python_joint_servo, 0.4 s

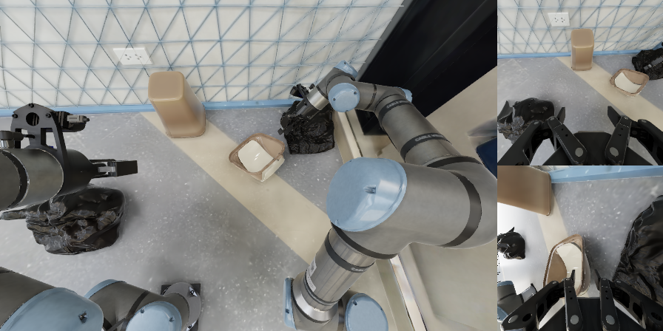R joints 78 -58 81 -91 -62 -41, 636 -139 132, -21 53 -82, 33 -75 -57, 42. L joints 72 -128 114 -103 -83 -16, 364 330 412, 47 -1 -88, -1 -100 1, 88. Camera 179 39 823, 40 -3 -92, -3 -100 2
right.servo_j([1.357, -1.021, 1.408, -1.590, -1.075, -0.718])
right.gripper.move(0.042)
left.servo_j([1.261, -2.231, 1.985, -1.791, -1.441, -0.280])
left.gripper.move(0.088)

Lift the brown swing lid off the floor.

right.servo_j([1.365, -1.021, 1.429, -1.616, -1.072, -0.699])
left.servo_j([1.257, -2.235, 1.988, -1.788, -1.436, -0.280])
